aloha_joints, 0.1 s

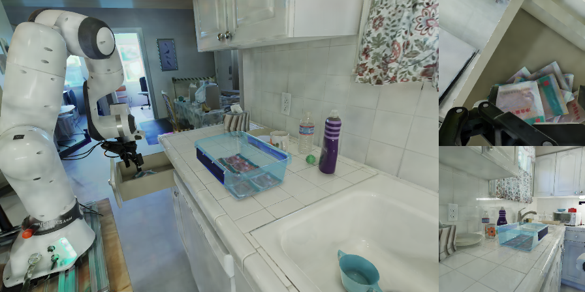R joints 9 23 38 -142 -36 159 54, 274 384 -65, -1 5 -100, -43 90 5, 88. Camera 156 -695 438, 47 79 -38, 84 -53 -7
[0.156, 0.407, 0.669, -2.482, -0.632, 2.782, 0.943, 0.99]

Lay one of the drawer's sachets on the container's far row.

[0.156, 0.506, 0.614, -2.381, -0.732, 2.827, 0.802, 1.00]
